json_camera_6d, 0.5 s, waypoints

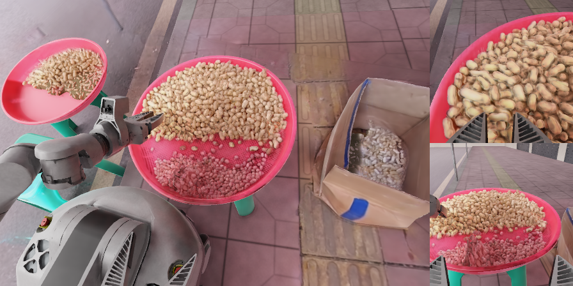R -99 199 413, 32 -63 71, 95 19 -26, 119. L -191 -88 714, 30 -37 88, 95 18 -25, 30. Camera 1054, -14 -46 -88
{"right": {"position": [-0.099, 0.199, 0.413], "rotation": [-0.028, -0.756, -0.654, 0.947, 0.190, -0.260], "gripper": 0.119}, "left": {"position": [-0.191, -0.088, 0.714], "rotation": [0.063, -0.913, -0.404, 0.951, 0.177, -0.252], "gripper": 0.030}}

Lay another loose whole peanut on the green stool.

{"right": {"position": [-0.099, 0.199, 0.413], "rotation": [-0.028, -0.756, -0.654, 0.947, 0.190, -0.260], "gripper": 0.119}, "left": {"position": [-0.189, -0.095, 0.726], "rotation": [0.063, -0.910, -0.409, 0.953, 0.177, -0.247], "gripper": 0.031}}
